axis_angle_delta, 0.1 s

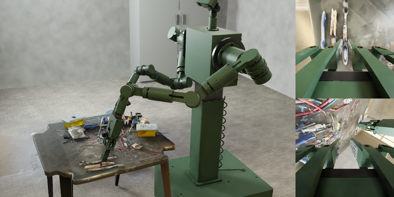R 574 -26 118, 63 54 -55, 1 71 71, 27. L 684 227 25, 35 0 -94, -1 -100 0, 14. Camera 992 1674 860, -32 -88 -34, -94 34 0

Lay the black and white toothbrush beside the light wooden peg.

right position: 0.0 0.0 0.0; gripper: 2.8
left position: -0.1 0.0 -0.2; rotation: 0.82 0.26 0.51 0.1; gripper: 0.8
